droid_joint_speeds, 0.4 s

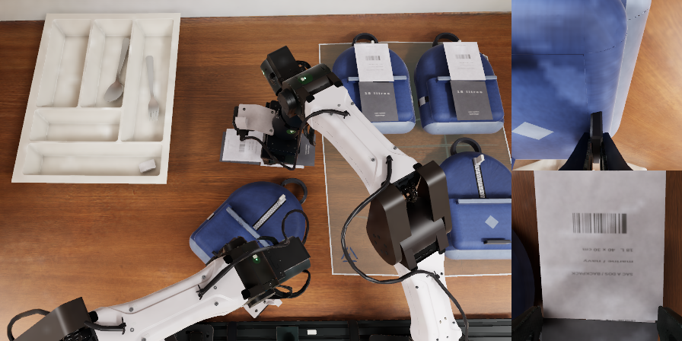R joints 32 135 120 -67 -15 -54, 395 54 82, -4 30 -95, 100 -4 -5, 73. L joints -59 78 45 -64 -25 71, 151 137 88, 28 32 -91, -75 66 0, 6. Camera 59 55 896, 32 3 -95, 5 -100 -2

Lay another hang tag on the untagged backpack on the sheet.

[-0.11, -0.53, -0.50, -0.01, 0.16, 0.45, 0.28, 0.00, 0.00, 0.00, 0.00, 0.00, 0.00, 1.00]
